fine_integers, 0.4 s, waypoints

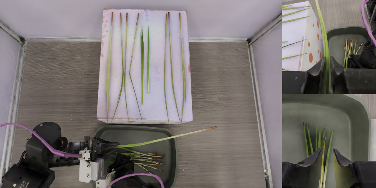R 200 76 73, 41 66 -63, 87 -7 49, 20. L 260 60 290, 3 -95 -32, -99 2 -17, 6. Camera 298 -5 851, 21 -2 -98, -1 -100 2
19955,7627,7263,-17975,-20407,-12710,2010,25957,6040,28978,13654,-15796,11702,555

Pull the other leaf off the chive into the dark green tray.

19951,6133,12970,-17964,-20385,-12756,2156,32917,-1718,30685,17678,-12700,14146,227
